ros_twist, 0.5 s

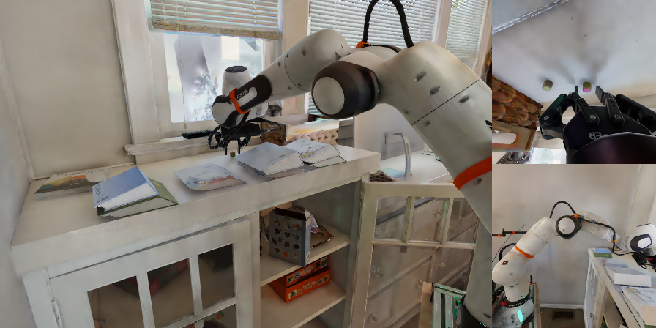R 794 -310 23, 34 -33 -88, 69 72 0, 47. Camera 127 547 277, 55 -79 -27, -82 -57 -3

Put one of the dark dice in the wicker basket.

twist: {linear: {x: 0.000, y: 0.001, z: 0.001}, angular: {x: 0.00, y: 0.00, z: 0.00}}
gripper: {position: 0.048}
